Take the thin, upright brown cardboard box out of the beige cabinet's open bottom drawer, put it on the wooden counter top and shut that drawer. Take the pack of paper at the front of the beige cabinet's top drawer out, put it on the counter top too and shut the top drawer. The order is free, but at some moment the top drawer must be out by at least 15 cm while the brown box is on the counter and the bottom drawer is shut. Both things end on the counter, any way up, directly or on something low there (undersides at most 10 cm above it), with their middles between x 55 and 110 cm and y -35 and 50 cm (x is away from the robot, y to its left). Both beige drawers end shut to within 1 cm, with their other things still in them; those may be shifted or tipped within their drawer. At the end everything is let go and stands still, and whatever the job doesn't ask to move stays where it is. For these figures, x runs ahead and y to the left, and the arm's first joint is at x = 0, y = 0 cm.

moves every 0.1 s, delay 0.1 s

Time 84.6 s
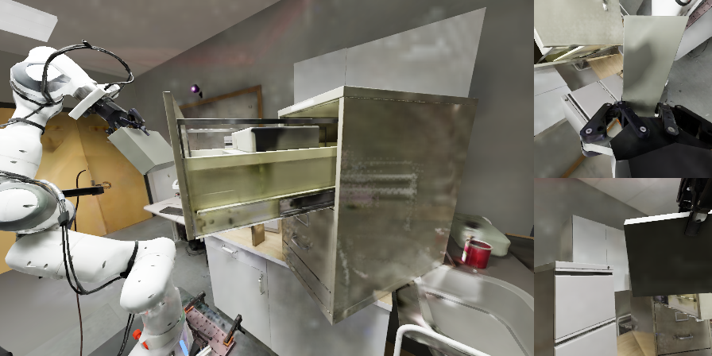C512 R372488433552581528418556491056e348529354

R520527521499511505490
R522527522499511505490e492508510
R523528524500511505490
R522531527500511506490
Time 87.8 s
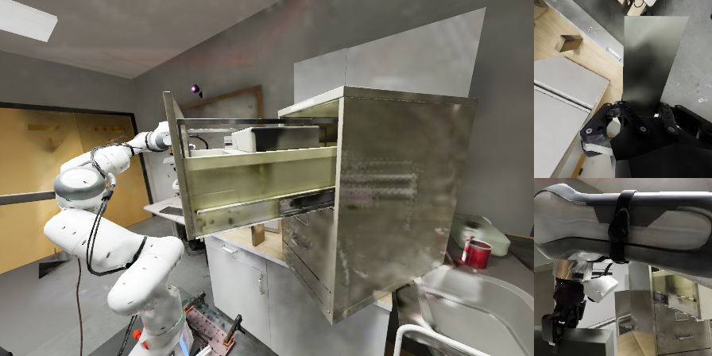C512 R381551509511596527401513496056e350529383

R528522519496505503490
R528522520496505504490
R529523522496504504490
R529526526497504504490
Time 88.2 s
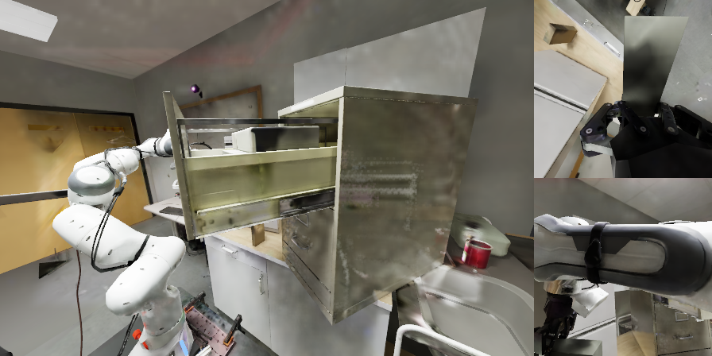C512 R382559518508596527401510495056e353529389

R529521520496504503490
R530523520496503502490
R531525521496502502490
R531528525496502502490
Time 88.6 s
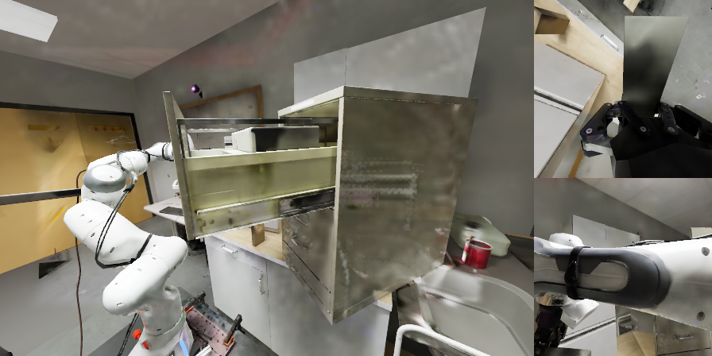C512 R384566528506596527400507494056e355530396

R530524519496502502490
R532525519495502502490
R533527520495502502490
R534531523495501502490
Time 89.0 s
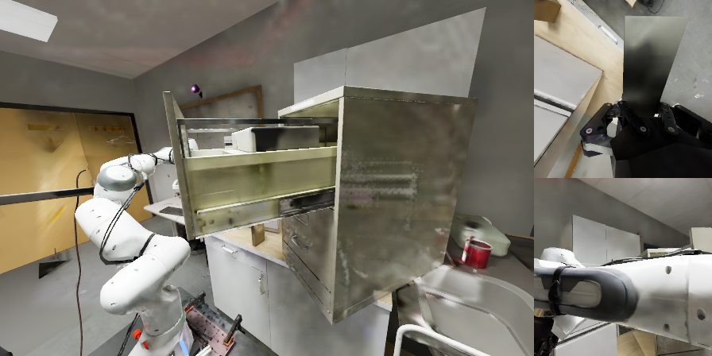C512 R385574536502596527400505492056e358532403

R533527518496502501490
R535530518495502501490
R536533519495502500490
R535536521495501500490
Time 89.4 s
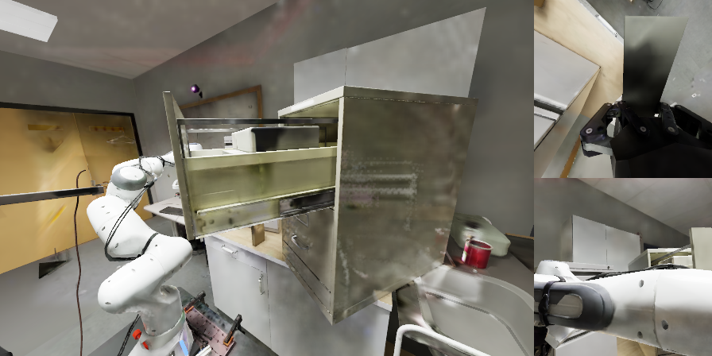C512 R387581544499596527401502490056e362535410

R535533517495502500490
R536532513495502499490
R535530509495502499490
R533527506495502500490
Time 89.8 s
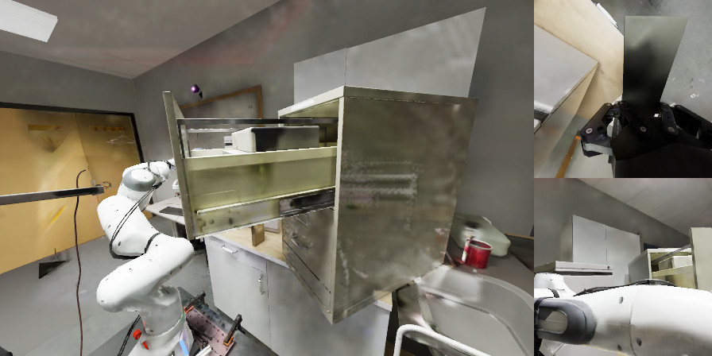C512 R388589551498596527401502487056e364539416

R532524504495503500490
R532521501495503500490
R533518500495503500490
R533516498495503500490
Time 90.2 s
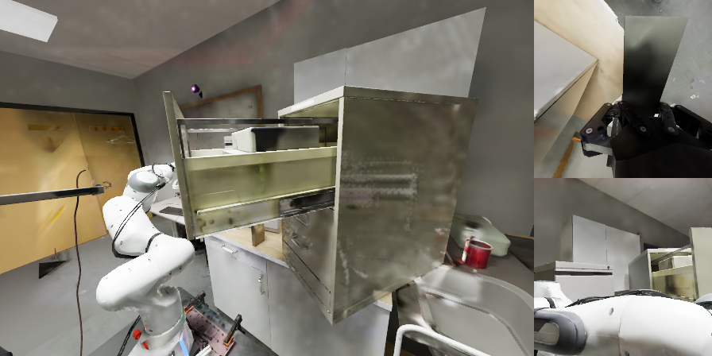C512 R389593554498596527401501486056e365541419

R533516497495504500490
R533516497495504500490
R532516497495504500490
R532515495495504500490
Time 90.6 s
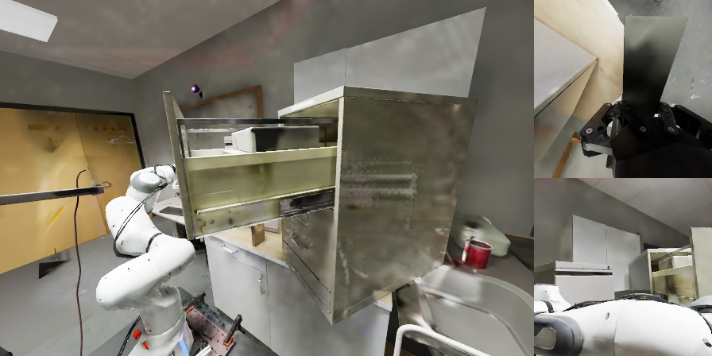C512 R389595556497596527401501486056e366543421

R532513494495504500490
R532510492495504500490
R531509491495504500490
R531508491495504500490
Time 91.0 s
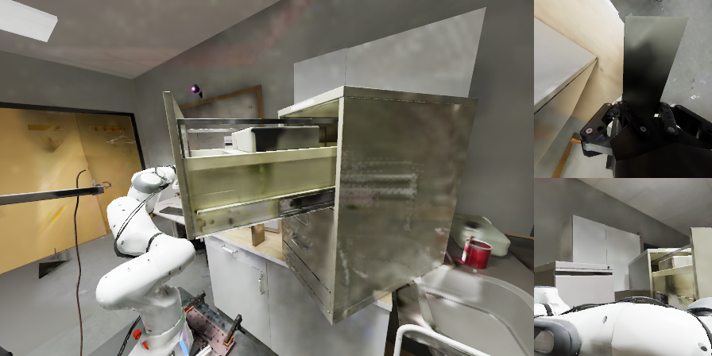C512 R390596556497596527401501486056e367544422

R531508490495504500490
R529508490495503500490
R521507490496502500490
R509504492497501500490
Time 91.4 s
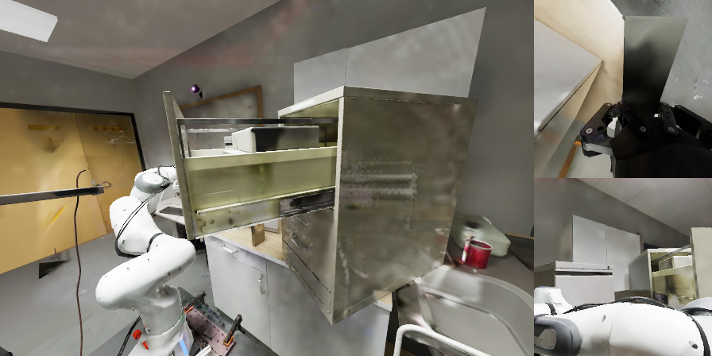C512 R398598555498597524401501489056e368544423

R499501494
R494499495
R494498497
R497498498
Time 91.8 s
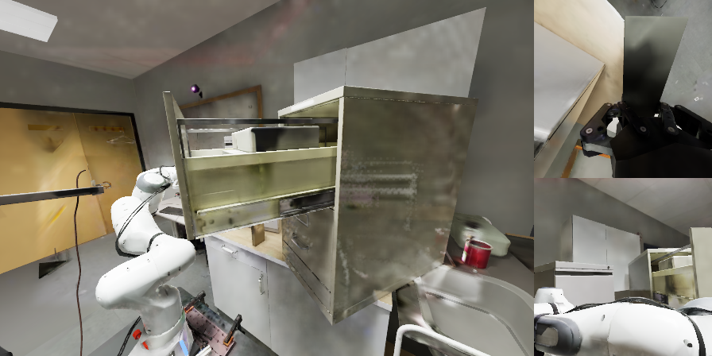C512 R397598554498597523401500488056e369544423

hold
R503501498
R504502499
R503502499
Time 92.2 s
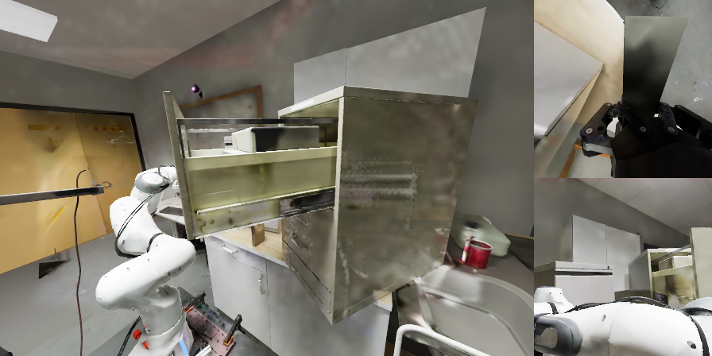C512 R397598554498597523401501488056e368544423

hold
hold
R499499501
R499499501
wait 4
R502513507
R503527512500499501490
R504528513
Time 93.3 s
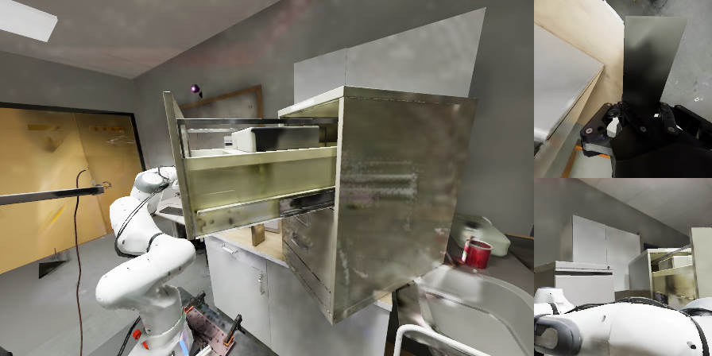C512 R397601554498597523401501489056e368545424

R504537515
R505542516
R503542514501497501490
R502542511501497501490
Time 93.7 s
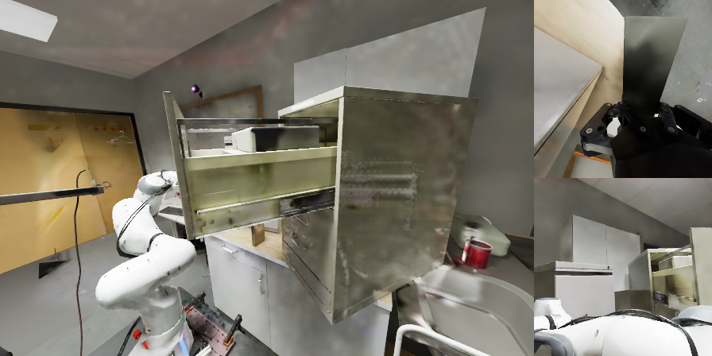C512 R398611556498597522401501490056e368549426

R501533508501497501490
R501525505501497502490
R501518504501497502490
R501515503501497502490
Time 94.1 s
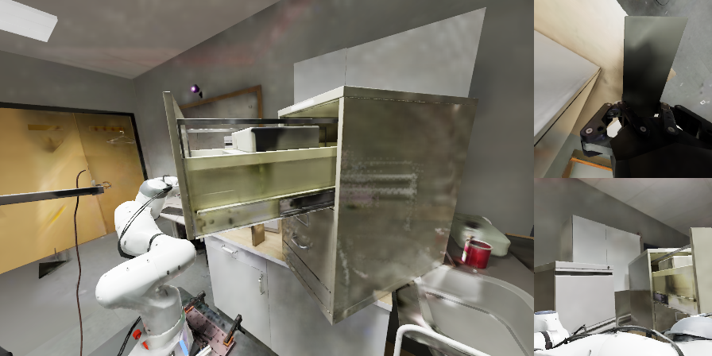C512 R398620558499598522401502489056e367553428

R501510503501497502490
R501508502501498502490
R501508502501498502490
R501508502501498502490
R501508502501498502532
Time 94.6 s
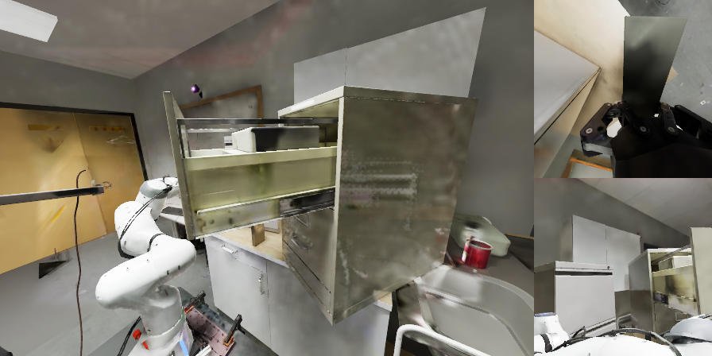C512 R398621558499597523401502489056e367553428

R501508502501498502532
R501508501500498502532
R501510498499498502525
R502513495497499502516
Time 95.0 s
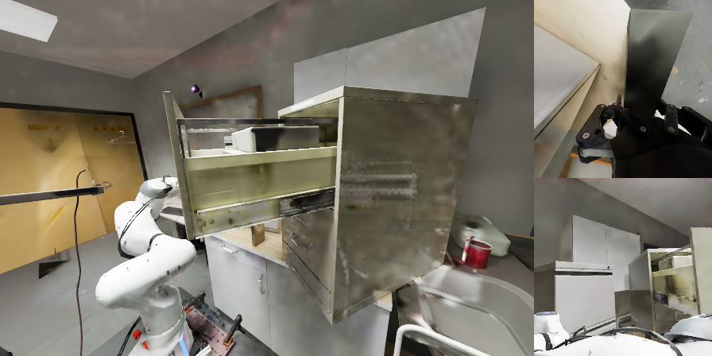C512 R399619560498597525401501488082e367553428

R500515495497499502506
R498513495
R497508495
R497503496
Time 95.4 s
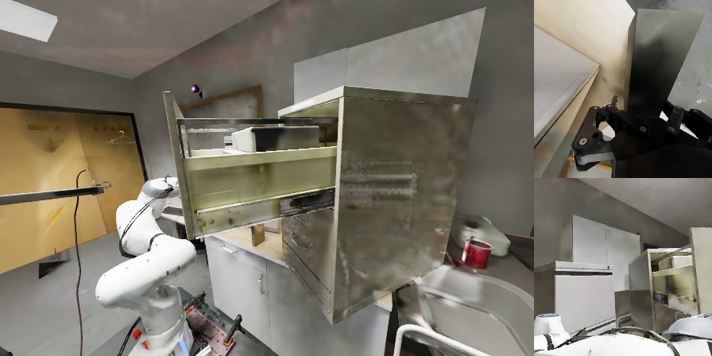C512 R399623559496597524401499487088e368553428

R498500497
R499499498
R499499498
R499499498
R500488497
R502477497
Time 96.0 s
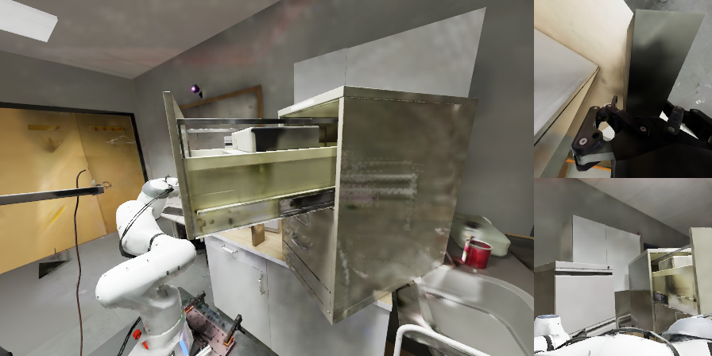C512 R399622559496597523401499487088e368552428

R501457495
R500440493499501499500
R494432480498501497500
R489431469498502495500
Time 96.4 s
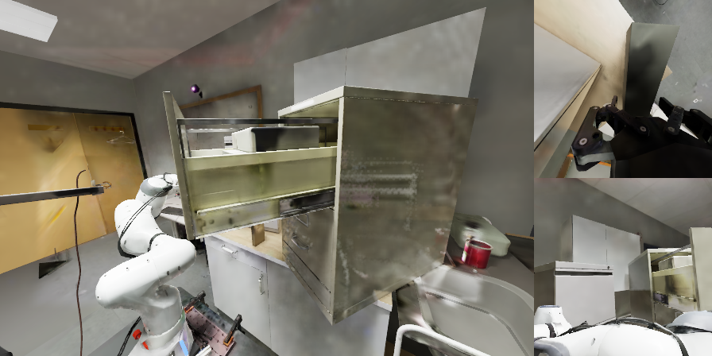C512 R399609557496597523401499486088e367548425

R490440453497502492479
R493450441496503490479
R498465440496504490477
R502474444496504491487
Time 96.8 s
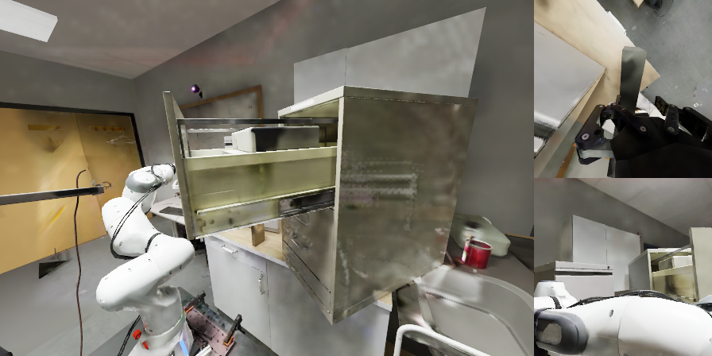C512 R395590543503598521401507485065e362540415

R506480448497504492500
R508487462498504494500
R508486463498503494500
R508483462498503493500
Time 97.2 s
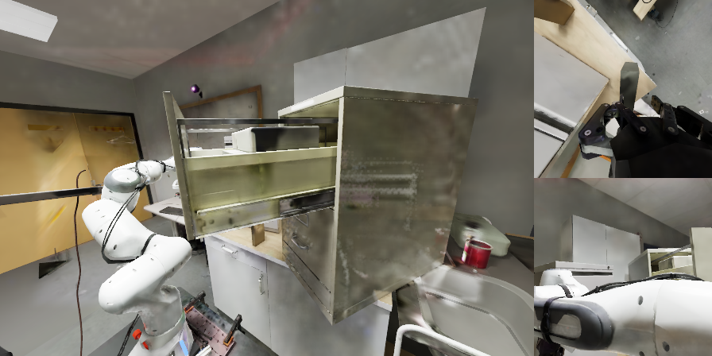C512 R395585530509598518402512487062e356536404

R508479458498502492500
R506481466498501493500
R505481465498501493488
R506480463498501492488
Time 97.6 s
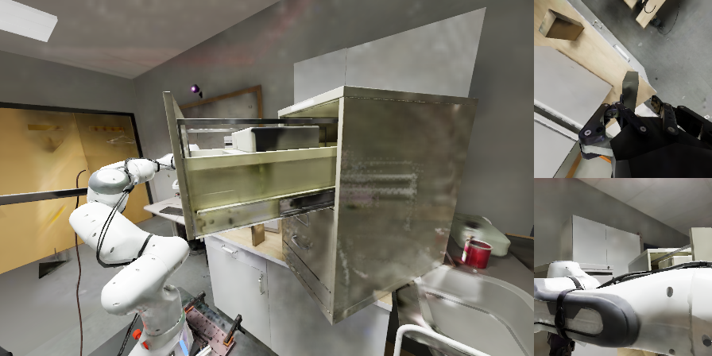C512 R396579518515598515402517487055e352533395

R508477458498501491490
R506481467499501492500
R506480466500501492500
R508479463499501491500
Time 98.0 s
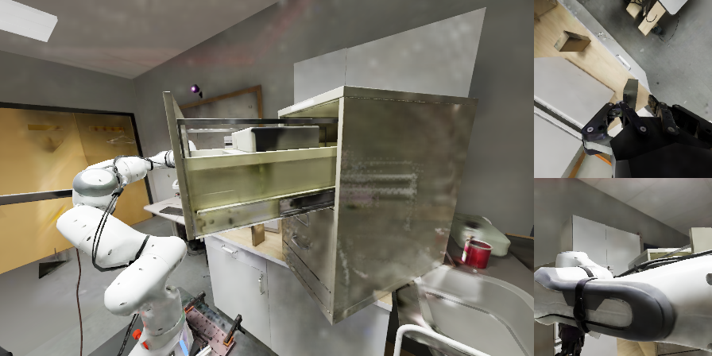C512 R396574509517598514403519487050e349532388

R509476458499501489500
R508480467500501490500
R507479466500501489493
R508478463500501488493
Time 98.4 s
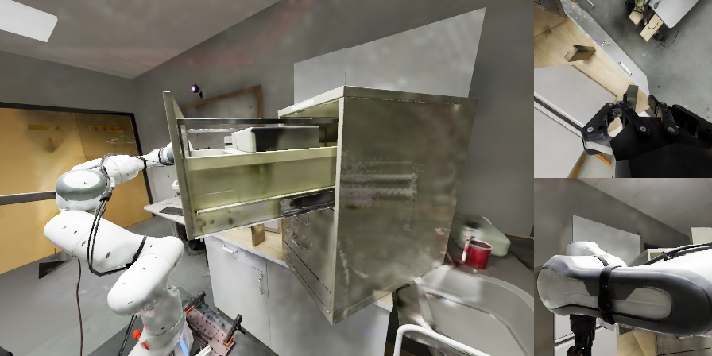C512 R396569499521597512403522486049e347531380

R510475458500502487494
R508479466501502489500
R508478465501501489500
R508477462500501488500
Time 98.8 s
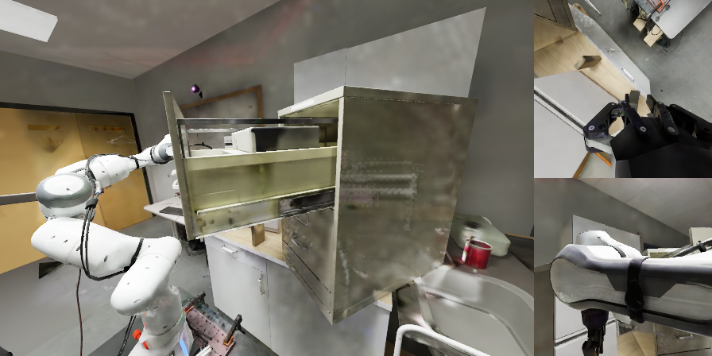C512 R397564489526596512405527486043e344533372

R510474457500501488500
R508477465501502489500
R507476464501502489488
R507476461501502489488
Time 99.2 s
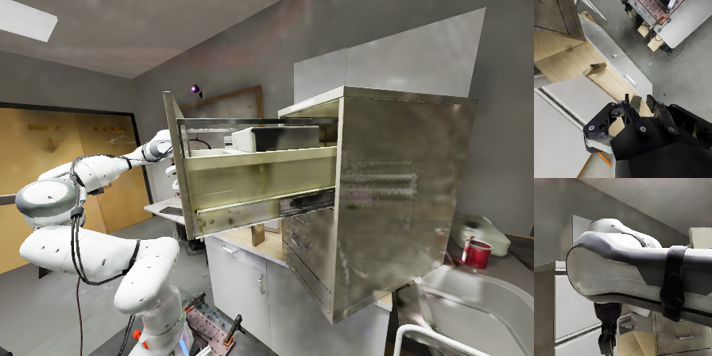C512 R399558477532594510407533486036e341536364

R508473456501501488490
R507477464502501490500e489518474
R506476463502501490500e490518473
R506476460501501489500
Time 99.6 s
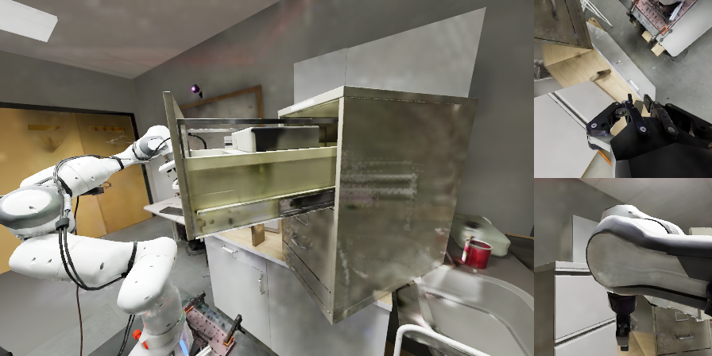C512 R400552466537593510409538485031e340538357

R507473456501501489500
R506477464502501490500
R506477463502501490492
R507476460502501490492
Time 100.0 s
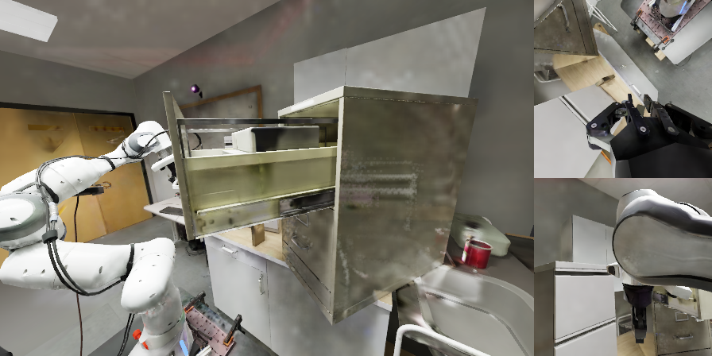C512 R401548457540591510410541485030e339541351

R508473455501502489494
R506477463502501490500
R506476462502501490500
R507476460502501490500
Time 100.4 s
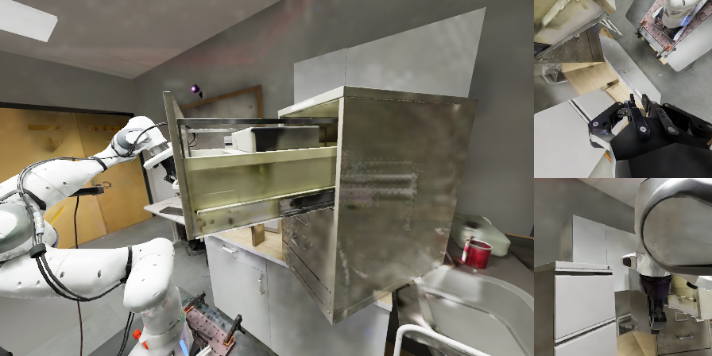C512 R402542447545589510412546484023e338544345

R508473454502501490500e497520475
R506477463502501491500e497517479
R506477462502501492488
R508476460502501492488
